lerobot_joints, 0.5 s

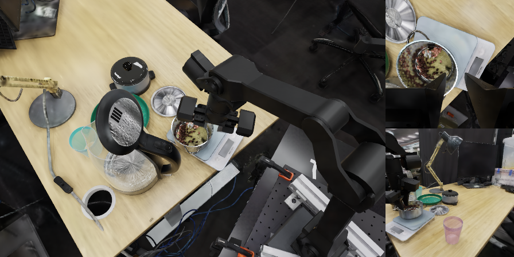R joints -1 108 83 -60 1 52, 373 -10 105, 11 -2 -99, -80 -60 -7, 30. Camera 169 228 698, 35 -29 -89, -64 -77 0
{"j1.pos": -1.3, "j2.pos": 107.8, "j3.pos": 83.4, "j4.pos": -59.5, "j5.pos": 0.9, "j6.pos": 51.9, "grip.pos": 35}

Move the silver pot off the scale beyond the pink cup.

{"j1.pos": -0.3, "j2.pos": 108.2, "j3.pos": 81.0, "j4.pos": -57.7, "j5.pos": 1.2, "j6.pos": 58.3, "grip.pos": 35}
